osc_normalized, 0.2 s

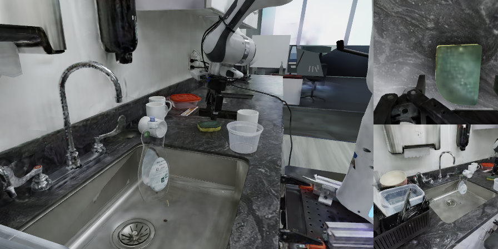R 489 -263 197, 14 9 -99, 48 -87 0, 83. Camera 263 647 487, 32 -89 -33, -94 -34 0

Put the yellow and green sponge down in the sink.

[-0.005, -0.002, -0.112, 0.000, 0.000, 0.000, -1.00]
